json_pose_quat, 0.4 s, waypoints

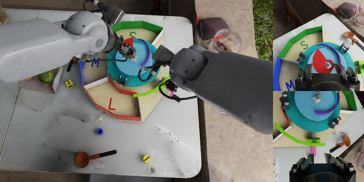R 459 -144 159, 32 -1 -95, 80 -54 28, 28. L 563 21 188, 41 -28 -87, -57 -82 0, 59. Camera 122 -27 896, 37 1 -93, 4 -100 0
{"right": {"position": [0.459, -0.144, 0.159], "rotation": [0.085, 0.866, 0.473, 0.141], "gripper": 0.028}, "left": {"position": [0.563, 0.021, 0.188], "rotation": [0.076, 0.921, -0.290, 0.248], "gripper": 0.059}}

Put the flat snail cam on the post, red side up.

{"right": {"gripper": 0.027}, "left": {"position": [0.572, 0.012, 0.165], "rotation": [0.076, 0.921, -0.291, 0.246], "gripper": 0.018}}
